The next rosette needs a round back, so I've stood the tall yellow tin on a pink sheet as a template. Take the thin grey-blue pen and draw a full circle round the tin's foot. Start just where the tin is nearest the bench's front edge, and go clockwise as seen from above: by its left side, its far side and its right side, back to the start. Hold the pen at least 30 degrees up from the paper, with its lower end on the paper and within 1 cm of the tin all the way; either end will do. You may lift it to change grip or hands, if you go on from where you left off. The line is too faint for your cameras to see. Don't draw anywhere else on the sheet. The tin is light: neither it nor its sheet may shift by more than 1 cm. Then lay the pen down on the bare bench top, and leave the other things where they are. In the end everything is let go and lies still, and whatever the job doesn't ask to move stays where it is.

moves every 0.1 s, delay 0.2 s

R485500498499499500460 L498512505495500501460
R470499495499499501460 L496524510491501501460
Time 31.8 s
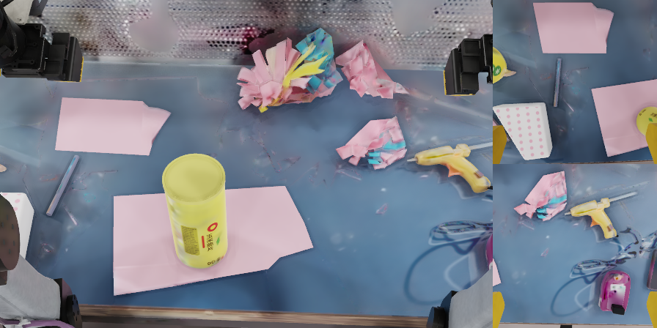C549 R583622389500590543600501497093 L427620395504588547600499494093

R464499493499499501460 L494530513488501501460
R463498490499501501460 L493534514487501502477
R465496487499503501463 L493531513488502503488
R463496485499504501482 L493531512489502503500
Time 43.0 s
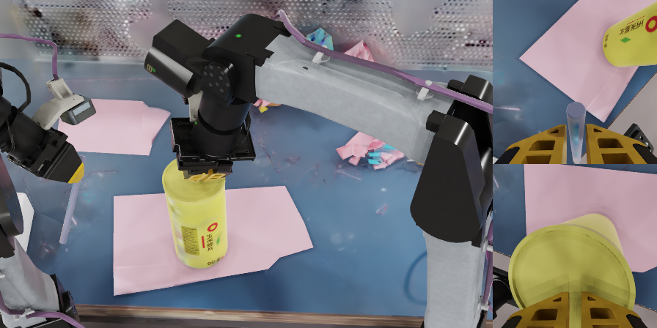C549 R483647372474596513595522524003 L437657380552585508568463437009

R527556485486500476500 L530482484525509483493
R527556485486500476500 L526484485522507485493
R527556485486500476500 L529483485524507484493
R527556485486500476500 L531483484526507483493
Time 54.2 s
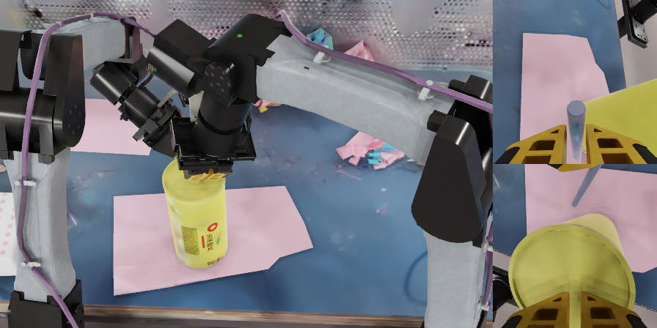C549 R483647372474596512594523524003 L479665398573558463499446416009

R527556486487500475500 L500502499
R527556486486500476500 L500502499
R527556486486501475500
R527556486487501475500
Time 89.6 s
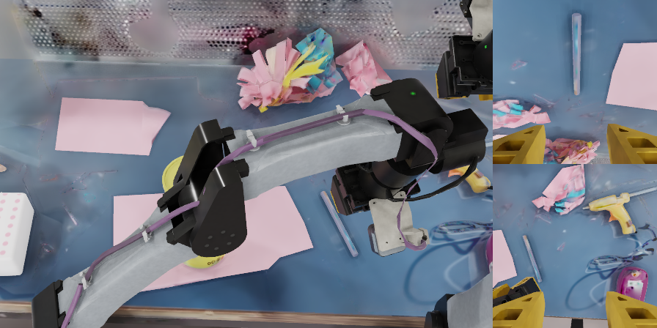C549 R572622388497591541600503500037 L542665376490593535405501469039

L498500499
L498500499
L498500499
L498499500
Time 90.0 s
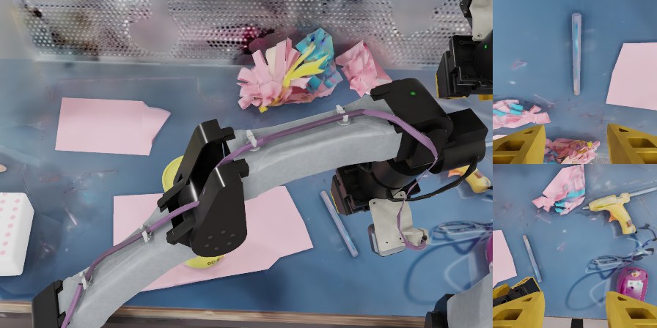C549 R572622388497591541600503500037 L542665376490593535405501469039

L498499500
L498499500
L498499499
L498499499
hold
L498499500
L498499500
done
